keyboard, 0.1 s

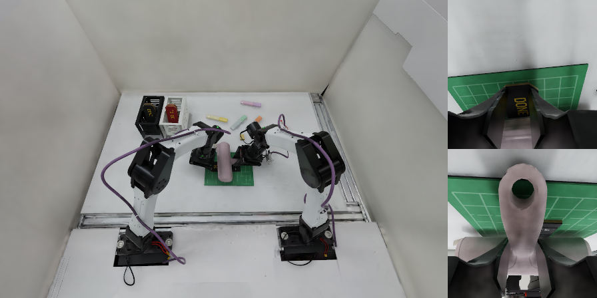R 62 823 437, -36 93 -2, 6 1 -100, 29. L -64 830 421, -17 98 2, 13 0 99, 25. Camera 852, 0 85 52, 100 0 0

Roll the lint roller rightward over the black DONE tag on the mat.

R> d9 f2 s1 l1 x29 L> x1
